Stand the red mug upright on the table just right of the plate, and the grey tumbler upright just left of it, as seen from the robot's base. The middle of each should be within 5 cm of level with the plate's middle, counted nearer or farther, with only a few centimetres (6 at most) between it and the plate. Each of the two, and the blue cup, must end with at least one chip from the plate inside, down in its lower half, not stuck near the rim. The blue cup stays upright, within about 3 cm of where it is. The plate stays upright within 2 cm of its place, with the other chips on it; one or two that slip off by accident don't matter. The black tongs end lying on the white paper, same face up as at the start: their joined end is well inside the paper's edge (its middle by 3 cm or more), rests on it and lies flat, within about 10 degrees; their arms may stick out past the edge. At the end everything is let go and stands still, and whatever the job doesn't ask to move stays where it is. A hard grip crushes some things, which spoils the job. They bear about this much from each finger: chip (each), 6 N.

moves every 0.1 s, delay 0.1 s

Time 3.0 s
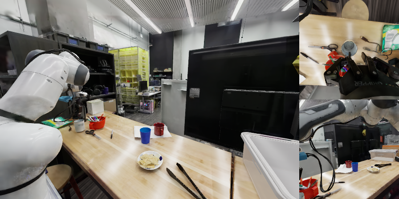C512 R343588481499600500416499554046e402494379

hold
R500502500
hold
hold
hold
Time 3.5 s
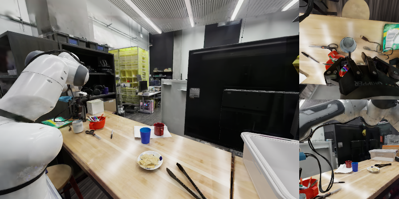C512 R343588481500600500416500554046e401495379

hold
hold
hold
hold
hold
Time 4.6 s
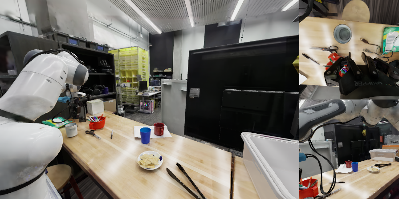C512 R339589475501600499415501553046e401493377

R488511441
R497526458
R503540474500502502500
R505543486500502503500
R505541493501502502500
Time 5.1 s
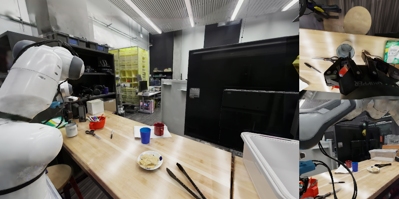C512 R335598461502600499415502553046e400487372

R502528497
R499516499
R497507500502501502460
R498502500502501502460
R498502500502500501460
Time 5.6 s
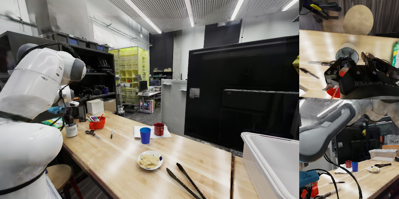C512 R336605460501600499416501554033e401489374

R499502499501500501467
R499502499501500501477
R500501499501500501487
R500501498501500500495
R501501498500500500495
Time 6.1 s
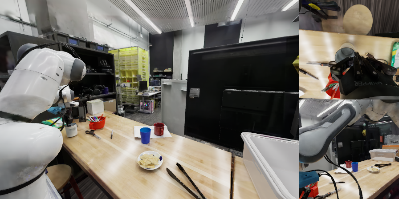C512 R335605460500600500416500554005e401489374

R501501498500500500495
hold
hold
hold
hold
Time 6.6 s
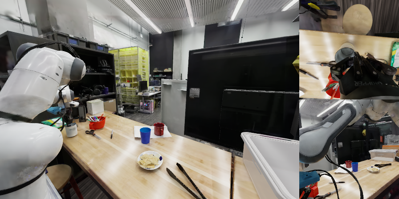C512 R336605460500600501416500554005e401488373

R501496499
R501490499
R501485499
R501479499
R500480499
R500482498
R500485497
R500488496
R500489496
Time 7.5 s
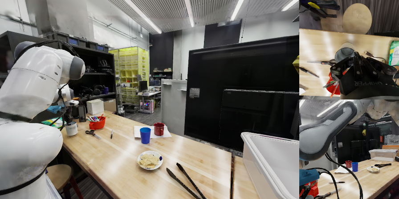C512 R336602461500600502416499554005e401487372

R499490497
R499492498
R499495500
R500498502
R500500503
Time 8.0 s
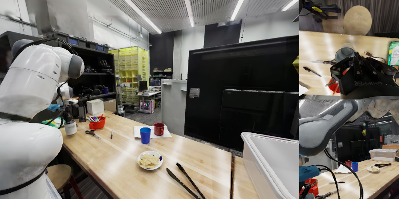C512 R336599459501600500416500554005e401486371

R500501503
R500502502
R499502502
R498502501
R498503501
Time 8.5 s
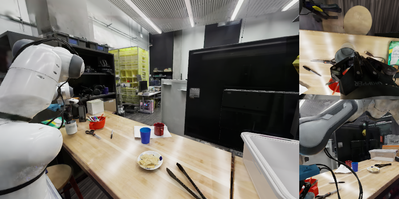C512 R336599460500600500416500554005e401486371

R498503501
R498502501
R499501501
hold
hold
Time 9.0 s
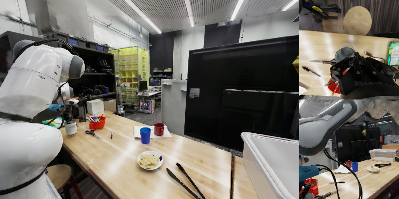C512 R336600460500600500416500554005e401486371

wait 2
R504492499
R507485497
R528484489
R548485480
R569489470
R582492461
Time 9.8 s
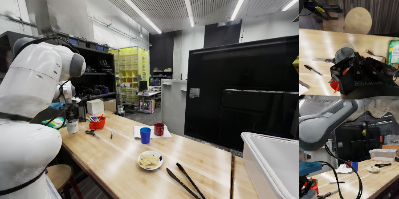C512 R344596458499600497416500553005e405483367

R587495457503501499495
R589496454504501498495
R589496453504501498495
R588496453504500498495
R588495454505500497495
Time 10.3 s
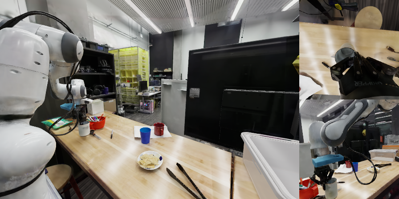C512 R375596446497600496416500554005e410472352

R589495455505501497495
R589495456505501497495
R588495457505501497495
R587495458505501497495
R586495458505501497495
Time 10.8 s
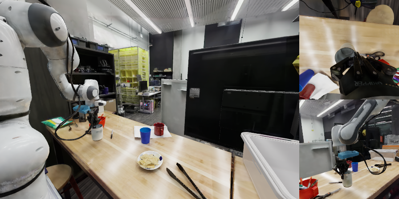C512 R406596432497600496415500553005e410466336

R586495459505501497495
R585496459504501497495
R584496460504501497495
R583496461504501497495
R581497462504501497495
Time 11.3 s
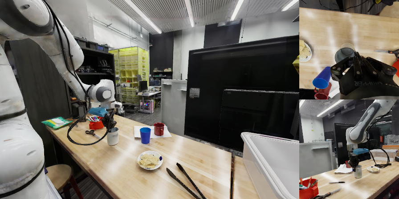C512 R438596419498600497416500554005e410464328

R580497463504500497495
R571503467504500497495
R562509471503500497495
R540519480502500497495
R522528488502500497495
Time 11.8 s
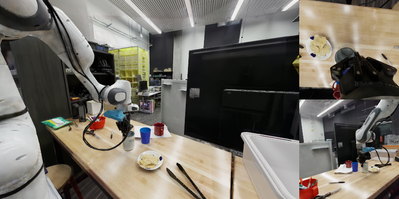C512 R463597407497600499416498555005e414464327

R510529495501499496495
R506525497501499496495
R506516497501499496495
R506508497501500496495
R506503497501500496531
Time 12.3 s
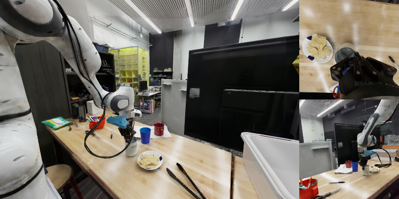C512 R464605407496600499416497554005e418465330

R506502497501500496531
R506502497501501496530
R506502497501501496520
R505502496501501497511
R503502495
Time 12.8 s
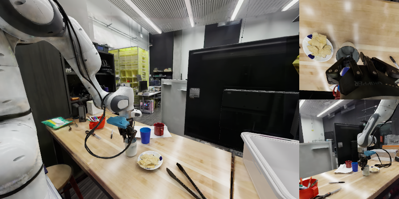C512 R465605407499600500415499553036e418465330

R502500496
R501499498
R500498499
R500498500
R500498499
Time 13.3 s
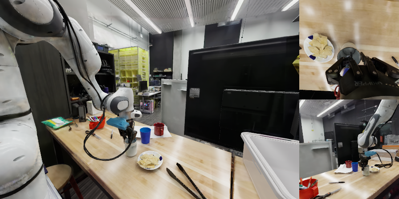C512 R465606406499600500416500554036e419465330

R500498499
R500498499
hold
hold
hold
hold
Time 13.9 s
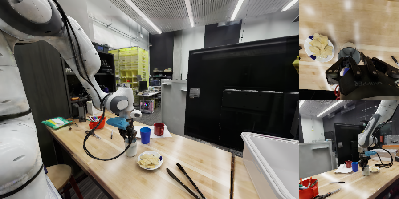C512 R465605406500600500416500554036e417465329

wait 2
R500490500
R500481500
R500458499
R500438498499501501500
R511435489500510506520
R521440480501519511520
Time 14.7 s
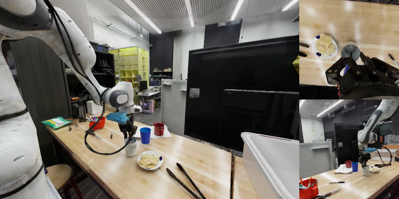C512 R467592405501600499417501556038e413463324

R533461469502528516517
R541480464502533519508
R544494463502536521500
R545500465501537522500
R546502469501538522500
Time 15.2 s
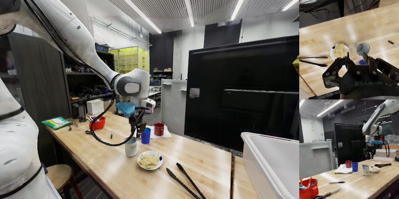C512 R483582387483598505448487584056e412463317

R548502471501538522500
R550502473502538523500
R552503473502538523500
R555505472502538523500
R558507470502538522500
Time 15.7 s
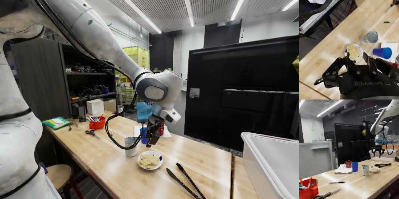C512 R500582370466592520499478598056e424465319

R561512469502538522500
R564515467502538522500
R567521466502538522500
R570526464502538522500
R572533463502536521500
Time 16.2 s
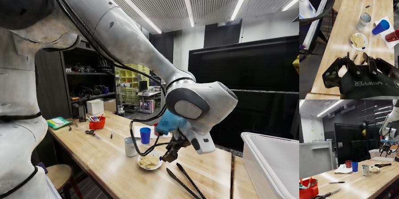C512 R521586351461583541552482584056e443471321

R573538462502534520500
R571541464503531519500
R569542466503529518500
R558535475503523515500
R548529484503517512500
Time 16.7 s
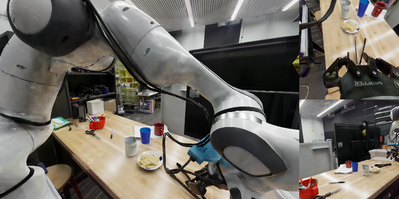C512 R542598333466574558584495555056e463485319

R533518496502510508500
R523509505502505505500
R515504510502502503500
R511501511503501502500
R509502511503501502500
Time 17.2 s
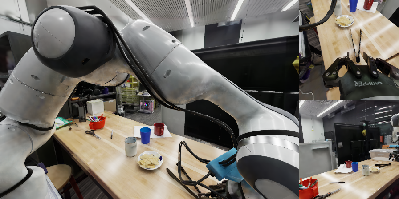C512 R548602329467573560588500548056e471493317

R508503511503501502500
R507505508
R505505505
R503503503
hold
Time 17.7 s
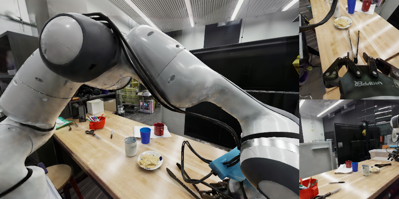C512 R550603332466571562588500547056e473495317

hold
R499497500
R498498500
R498498500
R498498500
R498498500
R498498500
R498498500
R498498500
R498499500
R498499500
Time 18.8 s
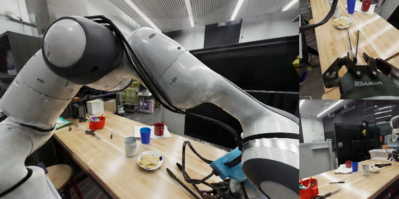C512 R551603332466571562588500547056e473496317

R497500500
R497500500
hold
hold
hold
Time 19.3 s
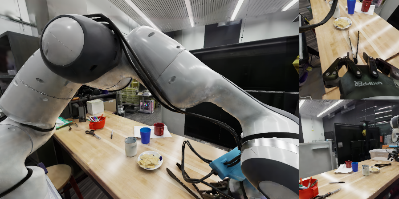C512 R550602332466570563588501547056e473495317

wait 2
R499509505
R496517510
R493528518
R492536523
R493538523500499498500
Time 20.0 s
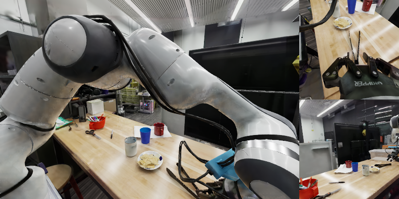C512 R547607336465570562588502547056e473495319

R495537520
R498532513
R501528507501499497500
R504520502501499497500
R505514499501499497500
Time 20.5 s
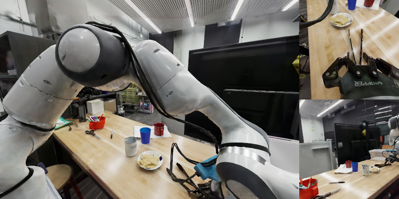C512 R544616342465571561588503548056e474497321

R506510499501499497500
R507508499501499497500
R507508499501499497500
R507508499501499497500
R506507499
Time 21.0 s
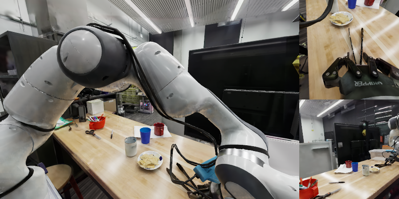C512 R545617342465571561588502548056e475497321

R504506499
R504504499
R504501500
R503499500
R502499500
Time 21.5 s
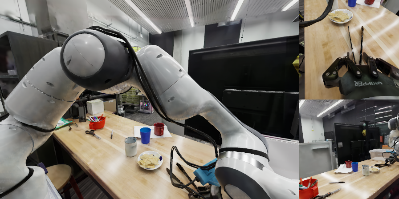C512 R546619342466571561587500548056e475499322

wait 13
R498498501
R498497501
R499497501
R499497501
R499497500500500500460
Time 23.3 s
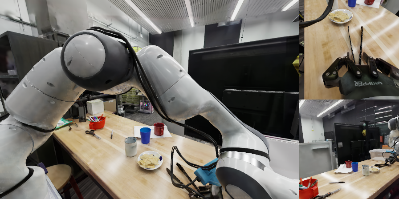C512 R546619342466571562587500549056e475499321

R499497500500500500460
R499497500500501500460
R500497500500501500460
R500497500500501500467
R499498500500500500475
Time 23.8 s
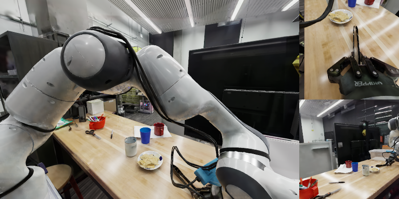C512 R546619342466571562587500548025e475499321

R499498501500500500475
R499498501500500500475
R499498501
R499498500
hold
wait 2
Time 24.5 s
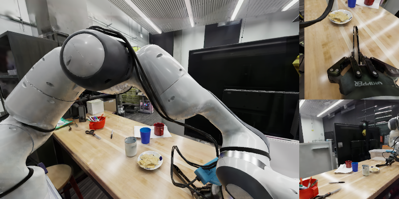C512 R545618342466571562588500548025e474497322

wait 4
R498490500496500498490
R496481500493500497490
R486460499484502494490
R477445498475504492490
R462435501467508493490
R450430504463512494490
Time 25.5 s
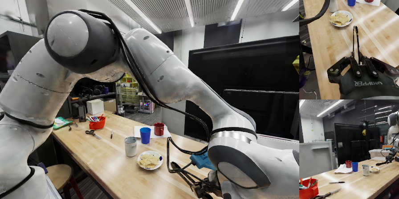C512 R542606342470582548589507544025e462486323

R440436508463516495490
R437444509465518496490
R438452511466520497490
R442457512467520498490
R448460517467521498490
